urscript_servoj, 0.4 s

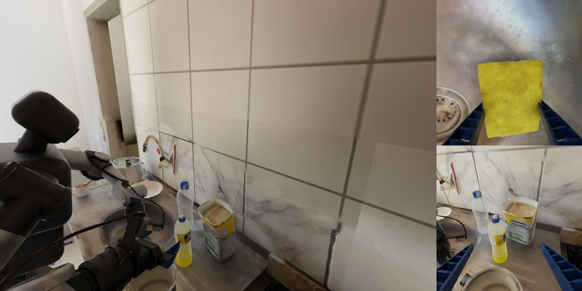R joints 39 -27 -64 -124 57 -67 31, 241 -409 255, 89 38 -27, 39 -92 -3, 101. L joints -69 25 -82 -85 -105 -54 -131, 287 -68 -73, -7 -33 -94, -53 -79 31, 69. Camera 16 -883 698, 66 69 -30, 73 -69 0
servoj([0.6834, -0.4744, -1.1091, -2.1571, 0.9862, -1.1774, 0.5454]) # right
rq_move(0) # right
servoj([-1.1995, 0.4379, -1.4393, -1.4781, -1.8393, -0.9382, -2.2790]) # left
rq_move(81) # left

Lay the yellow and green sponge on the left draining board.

servoj([-1.2171, 0.7594, -1.3919, -1.8784, -1.8421, -0.9712, -2.4067]) # left
rq_move(185) # left
